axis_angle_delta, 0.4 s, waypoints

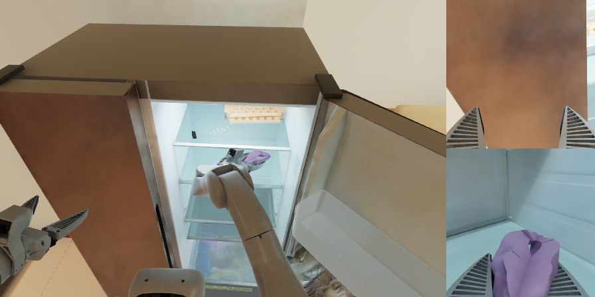R 741 -233 25, 69 -64 -33, -68 -73 0, 75. L 248 331 284, 93 0 -36, -11 -96 -26, 119. Camera -197 -103 851, 78 2 -63, 2 -100 0

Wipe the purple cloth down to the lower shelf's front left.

right position: 0.0 0.0 0.1; rotation: -0.61 -0.36 0.70 0.2; gripper: 1.1
